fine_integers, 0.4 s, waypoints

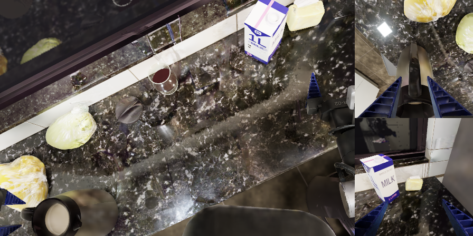R 440 -210 184, 95 17 -25, 18 -98 1, 103. L 84 499 232, -1 -12 -99, 100 -6 0, 49. Camera 168 -10 984, 19 19 -96, 6 -98 -18
43955,-21045,18419,-23987,-2260,-18576,10340,8409,49949,23185,22306,20905,-1280,4902

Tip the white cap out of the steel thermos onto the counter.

43955,-21045,18419,-23987,-2260,-18576,10340,8488,49423,20815,22307,20861,-1398,515
